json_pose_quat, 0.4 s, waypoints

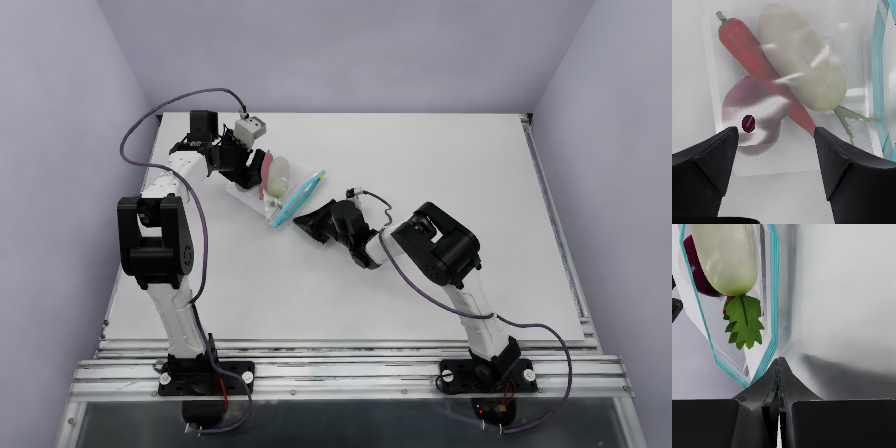R 393 118 24, 68 64 -37, -19 -34 -92, 0. L 487 243 104, 53 -46 -71, -65 -76 1, 65. Camera -170 29 967, 50 -1 -86, -1 -100 0
{"right": {"position": [0.393, 0.118, 0.024], "rotation": [0.501, -0.778, 0.283, -0.252], "gripper": 0.000}, "left": {"position": [0.487, 0.243, 0.104], "rotation": [0.134, 0.869, -0.317, 0.355], "gripper": 0.065}}

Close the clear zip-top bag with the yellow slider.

{"right": {"position": [0.396, 0.121, 0.028], "rotation": [0.498, -0.779, 0.284, -0.255]}, "left": {"position": [0.483, 0.242, 0.100], "rotation": [0.136, 0.875, -0.313, 0.344]}}
